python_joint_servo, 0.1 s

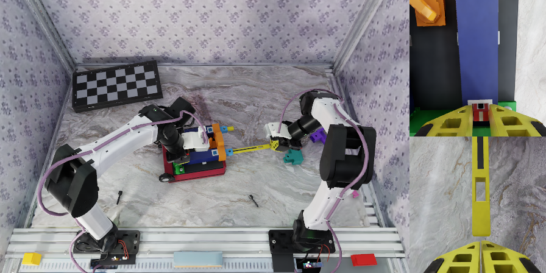R joints -5 105 73 -68 -33 -108, 299 -240 81, -9 56 -83, 99 17 0, 0. L joints -41 95 76 -59 10 40, 246 64 120, 5 -25 -97, -99 -17 -1, 11. Camera -170 -2 953, 50 0 -86, 0 -100 0
right.servo_j([-0.092, 1.835, 1.281, -1.191, -0.584, -1.885])
right.gripper.move(0.000)
left.servo_j([-0.716, 1.660, 1.324, -1.025, 0.171, 0.698])
left.gripper.move(0.011)

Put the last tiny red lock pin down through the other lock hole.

left.gripper.move(0.024)
